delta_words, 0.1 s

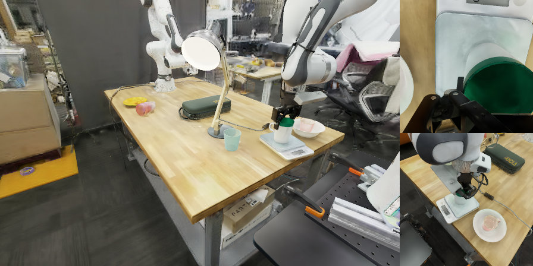R 364 411 785, -3 100 2, -91 -2 -42, 73. Camera 508, -1 49 87, 100 2 0

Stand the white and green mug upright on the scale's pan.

R right 3 down 3 away 7 tipaway 1 ccw 1 close 40
